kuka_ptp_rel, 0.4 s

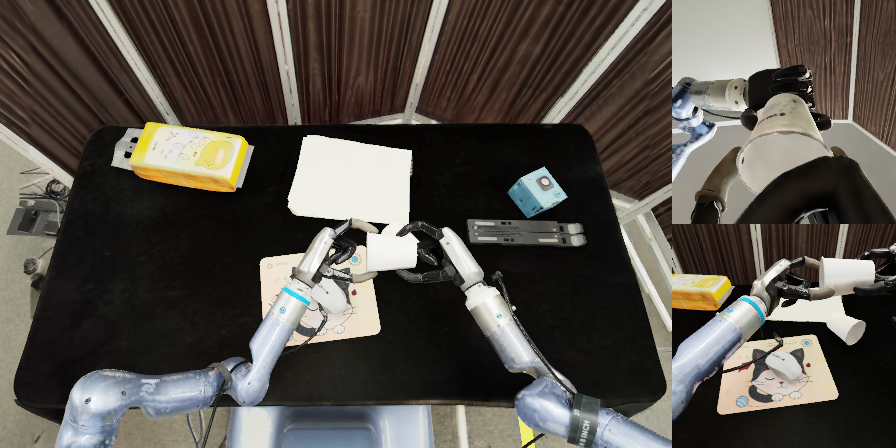R joints 22 -85 28 -89 -91 45 40, 424 -129 216, 3 100 -3, 98 -2 19, 57, tips -19 87 127, -34 132 142, -31 77 86, -48 80 77, -59 83 58. L joints -53 -116 -21 -69 70 64 -35, 423 -76 213, -5 -97 23, 99 -2 14, 68, tips 10 86 126, 27 146 142, 27 84 83, 38 88 64, 54 84 56. Camera 223 -20 854, 37 2 -93, 2 -100 -1

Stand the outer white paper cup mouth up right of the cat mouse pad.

R: PTP_REL {A1 0.00, A2 0.00, A3 0.00, A4 -0.03, A5 -0.05, A6 0.07, A7 0.05}
R: GRIP(53.4)
L: PTP_REL {A1 0.00, A2 2.72, A3 -1.16, A4 -7.13, A5 -5.02, A6 -0.32, A7 10.22}
L: GRIP(65.0)
